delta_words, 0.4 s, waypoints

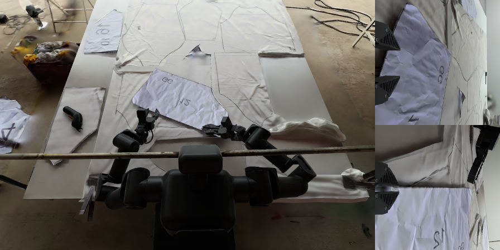R 100 1132 639, -78 51 37, 42 -1 91, 9. L -227 1084 744, 6 45 89, 100 0 -7, 44. Camera 1166, 0 86 51, 100 0 0

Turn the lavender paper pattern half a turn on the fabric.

R left 122 up 1 near 20 cw 27 tipleft 1 close 9 L open 1
